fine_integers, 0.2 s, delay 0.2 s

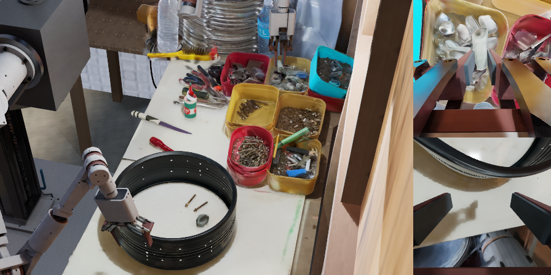R 389 -400 144, 26 1 -97, 97 -1 26, 78. L 624 508 122, 5 -21 -98, -95 -30 2, 18. Camera 833 -1424 1559, -17 71 -68, 97 24 0
38916,-40039,14383,20983,20694,2867,7770,62408,50755,12154,24099,-17684,2496,1804

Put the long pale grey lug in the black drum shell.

38946,-40065,14407,20989,20677,2875,7770,61509,42941,18395,23539,-17959,2992,0
